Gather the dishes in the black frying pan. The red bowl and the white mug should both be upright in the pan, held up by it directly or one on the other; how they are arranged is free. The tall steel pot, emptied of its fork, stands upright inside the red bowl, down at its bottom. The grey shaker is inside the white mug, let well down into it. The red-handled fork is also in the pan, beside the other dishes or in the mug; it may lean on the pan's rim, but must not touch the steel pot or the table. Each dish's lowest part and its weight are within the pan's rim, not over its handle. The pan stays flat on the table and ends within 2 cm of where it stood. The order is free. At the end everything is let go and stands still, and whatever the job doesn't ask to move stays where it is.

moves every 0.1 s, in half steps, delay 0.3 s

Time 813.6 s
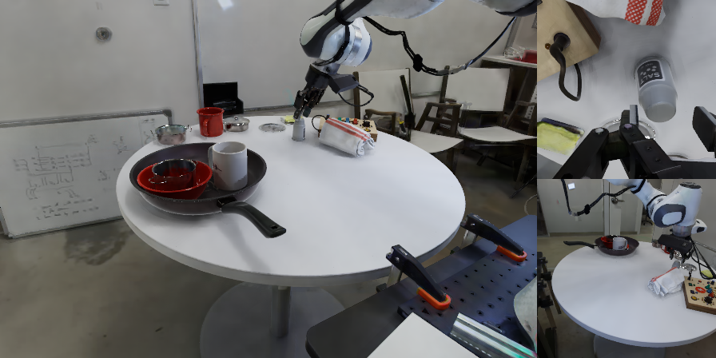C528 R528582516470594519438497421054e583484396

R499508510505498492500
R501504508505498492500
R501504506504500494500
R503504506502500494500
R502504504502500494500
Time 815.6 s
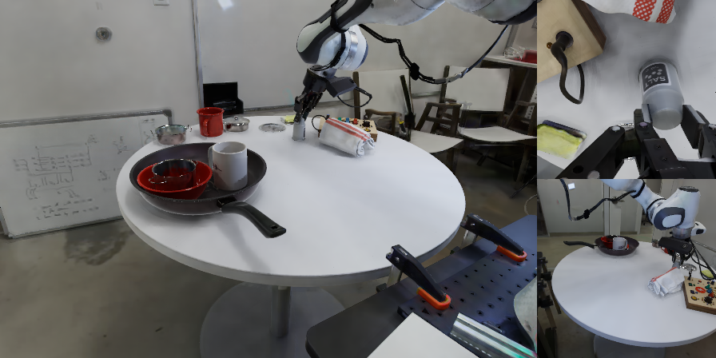C528 R528584518473594521439500421033e581487397

R490462481
R481426464
R474396446498502498490
R468372421496504496490
R468360401494506496490
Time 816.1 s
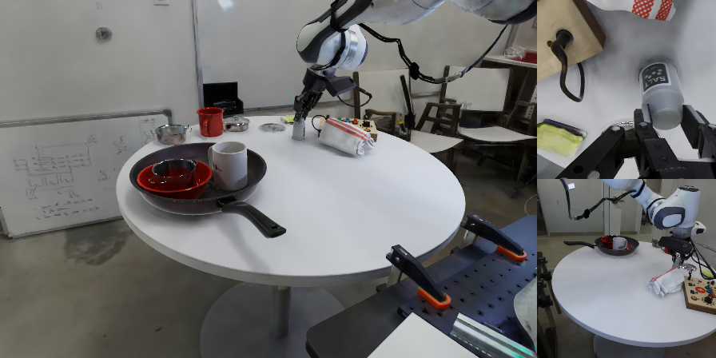C528 R527583518473594521438500421033e581486396

R467384385493506493490
R472414377493506493490
R474442373493506493490
R491468397495504494490
R490480401497504494490
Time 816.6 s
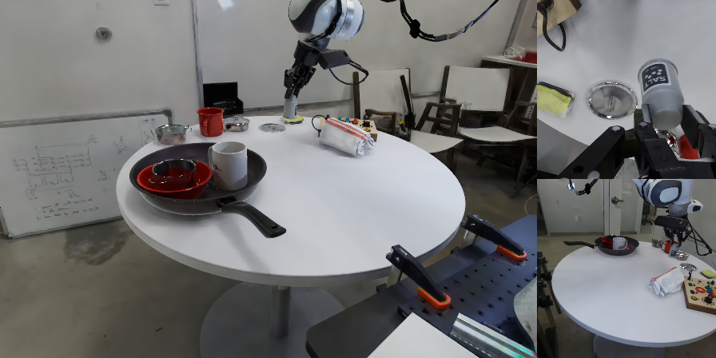C528 R518563510474594522436500423033e580469391

R488484401497506494490
R479482396499506494490
R485482410499504494490
R484480408499504494490
R484482406499504494490
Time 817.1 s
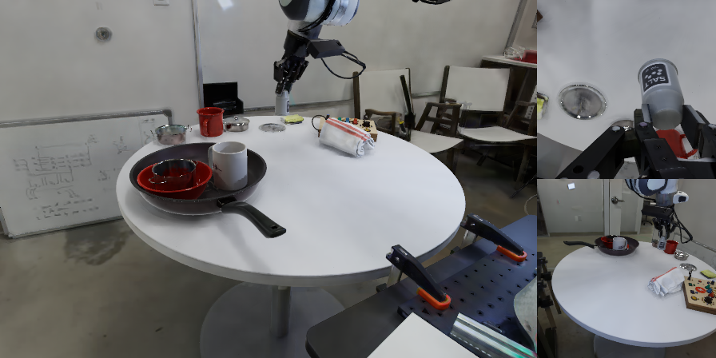C528 R511557495476595519434498425033e578456384

R478482400500506494490
R487484415500504496490
R483484410500504496490
R484484408500504496490
R480482402500506494490
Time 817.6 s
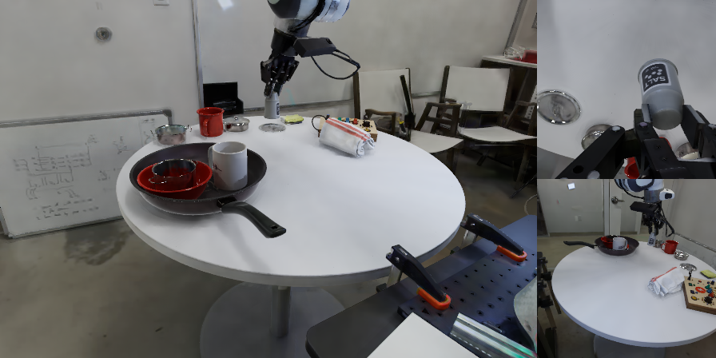C528 R503556484478596518432498426033e575450378

R489484417500504494490
R485482412500504496490
R485482412500504496490
R480482404500506496490
R489484419500504496490
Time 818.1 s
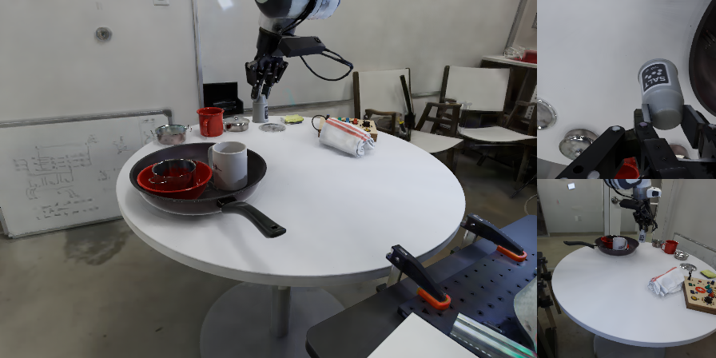C528 R495555469479596518431499428033e572444371

R487484417500504496490
R485484414500506496490
R482484408500506496490
R488486423500504496490
R490488425
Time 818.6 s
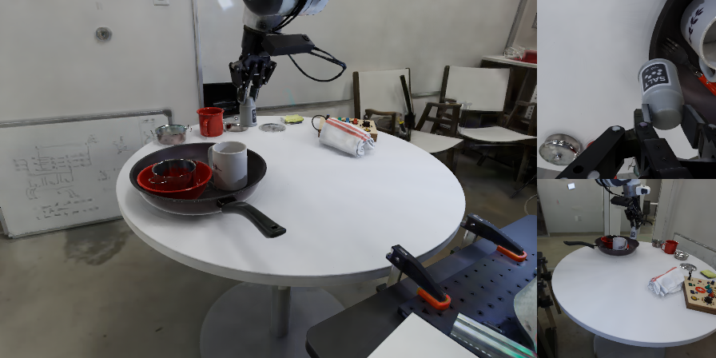C528 R488554458481597517429498429033e569441366

R498490434500504496490
R499490440
R501492444
R504490450
R509490459502504498490
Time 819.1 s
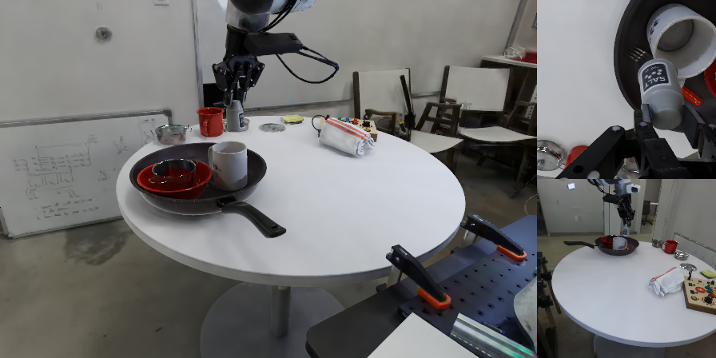C528 R480553445483597516428499431033e567438361

R513494465
R514498471
R514502471
R514504471
R512506473500502498490
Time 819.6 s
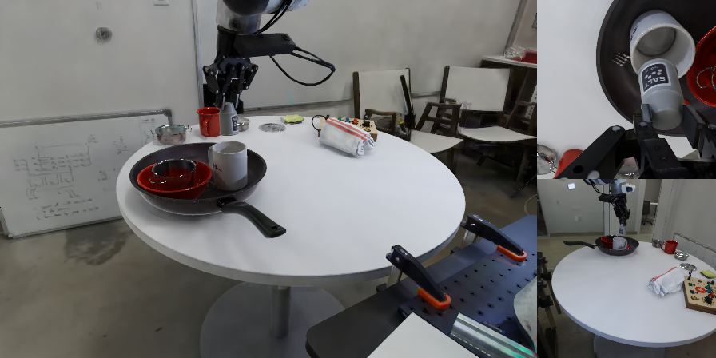C528 R477553439483597517427499432033e565437359

R514502475
R514498481
R515496485
R517496487
R517496487
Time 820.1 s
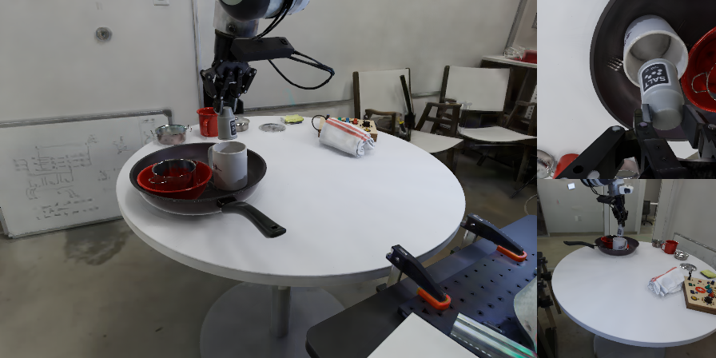C528 R476555437484597516426499433033e565437358

R517496487
R515494487
R513492489
R509492491
R504496494
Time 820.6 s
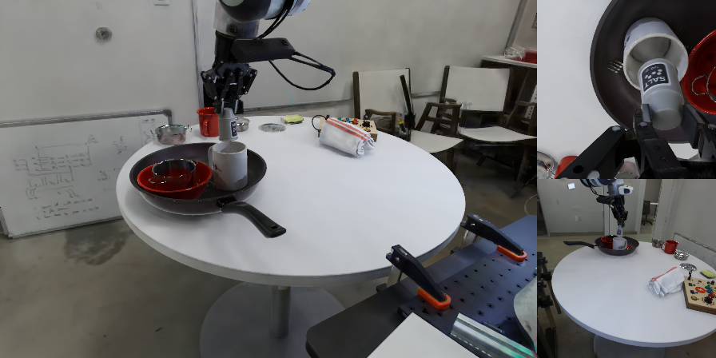C528 R477555436484597516426499433033e565436358

hold
hold
R498504504
R498502504
R496502504
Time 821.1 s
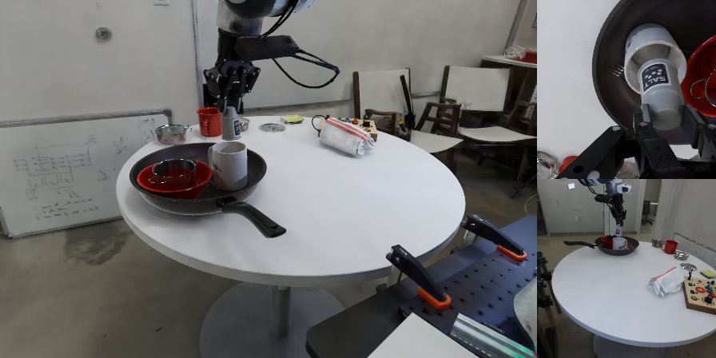C528 R479554435485597517426500433033e566435356

R496502504
R496502504
R496502504
R496502504
R496502504
R496502504
R496502504
R496502504
R496502504
R496502502
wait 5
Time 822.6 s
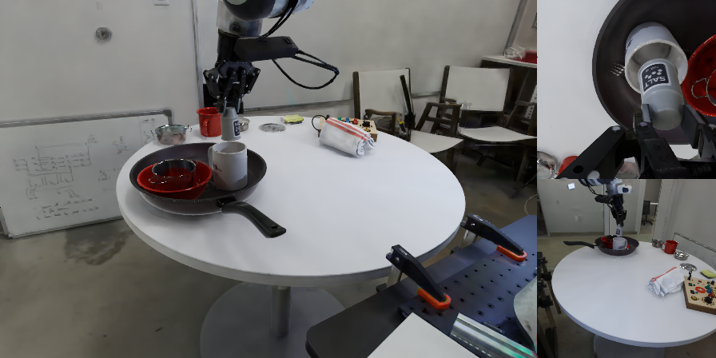C528 R478554435485597517426500433033e566435356

R498516500
R496534502
R496558504
R496576506
R498586506
R498582506
R498562506
R499548508
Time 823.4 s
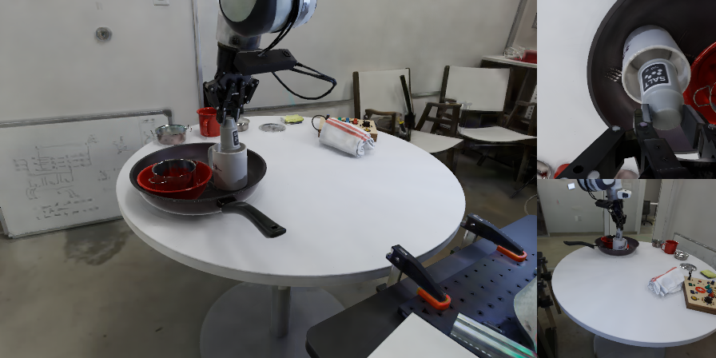C528 R478562435484597516426499432033e564438359

R499538508
R501532506
R501528506
R502522504
R502520504
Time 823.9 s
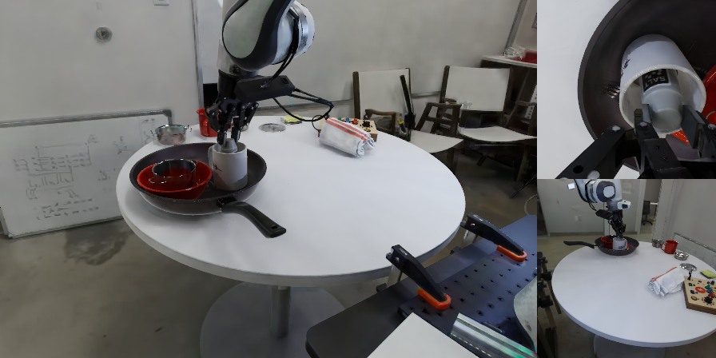C528 R478573435484597516426499432033e560443363

R502518504
R504518502
R504518502
R506516502
R504510502
